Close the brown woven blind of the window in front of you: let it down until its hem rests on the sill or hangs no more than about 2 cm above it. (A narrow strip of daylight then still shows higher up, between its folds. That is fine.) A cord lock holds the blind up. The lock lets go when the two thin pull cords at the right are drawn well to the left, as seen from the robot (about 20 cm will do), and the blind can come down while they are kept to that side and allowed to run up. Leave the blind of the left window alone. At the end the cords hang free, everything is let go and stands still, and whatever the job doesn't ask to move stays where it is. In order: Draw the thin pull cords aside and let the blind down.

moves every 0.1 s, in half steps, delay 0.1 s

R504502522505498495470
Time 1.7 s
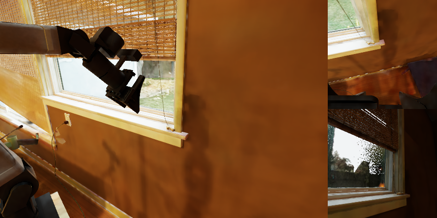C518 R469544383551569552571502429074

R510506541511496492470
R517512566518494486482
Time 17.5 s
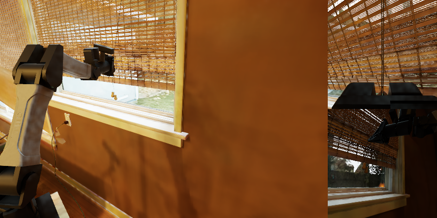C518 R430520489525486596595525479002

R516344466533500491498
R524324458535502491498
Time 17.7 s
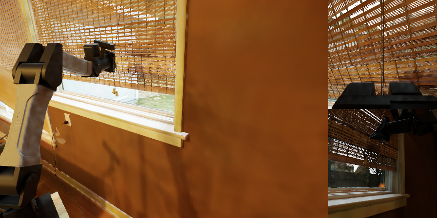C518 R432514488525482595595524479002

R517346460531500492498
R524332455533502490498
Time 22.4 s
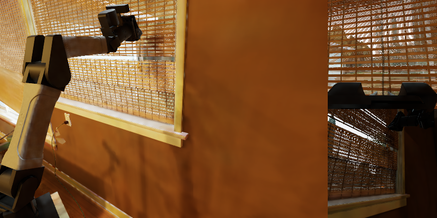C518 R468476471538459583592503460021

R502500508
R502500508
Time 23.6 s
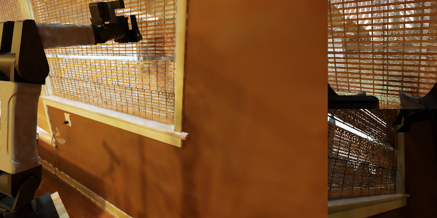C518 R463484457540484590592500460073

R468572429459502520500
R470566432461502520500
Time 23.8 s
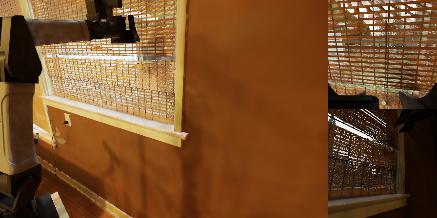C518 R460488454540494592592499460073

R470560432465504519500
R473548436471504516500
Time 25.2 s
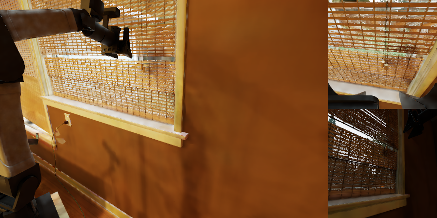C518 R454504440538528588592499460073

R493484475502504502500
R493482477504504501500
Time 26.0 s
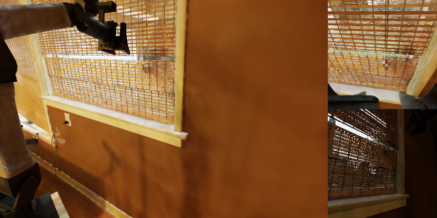C518 R453501437540525588591500459073

R503510506
R503506506
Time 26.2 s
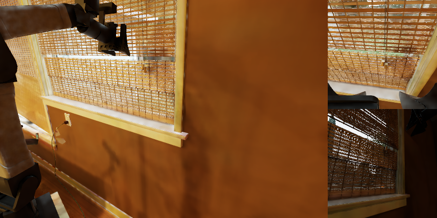C518 R453501437540526588591500459073

R503506506
R503506506
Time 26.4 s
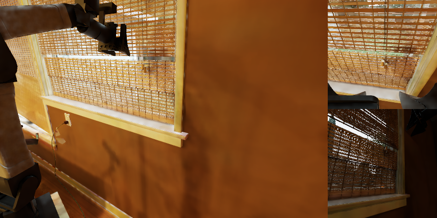C518 R453501437540526588591500459073

R503506506
R501504504
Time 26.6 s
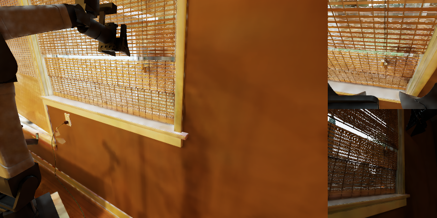C518 R453502437540527588591500459073

hold
hold
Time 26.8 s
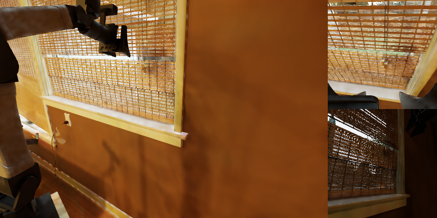C518 R453502437540527588591500459073

hold
hold
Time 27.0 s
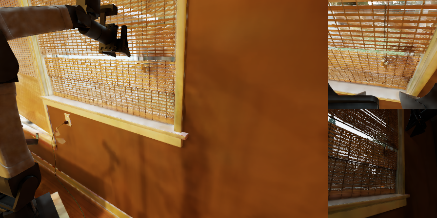C518 R453502437540527588591500459073

hold
hold
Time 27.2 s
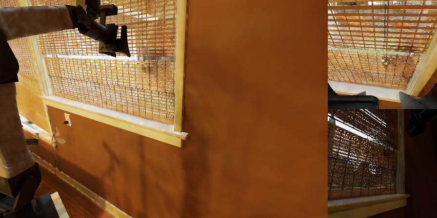C518 R453502437540527588591500459073

hold
hold
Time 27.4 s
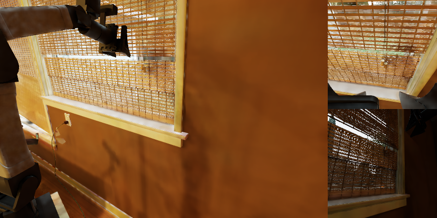C518 R453502437540527588591500459073

hold
hold
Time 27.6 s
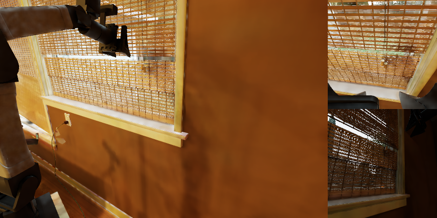C518 R453502437540527588591500459073

hold
hold
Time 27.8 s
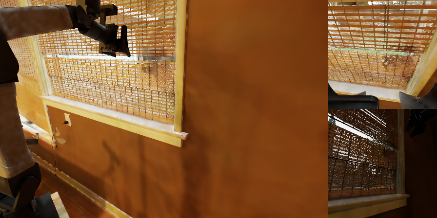C518 R453502437540527588591500459073

hold
hold
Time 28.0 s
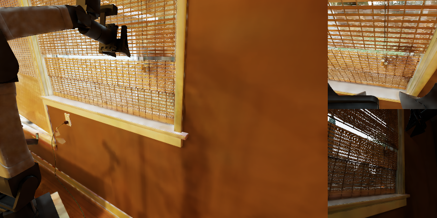C518 R453502437540527588591500459073

done
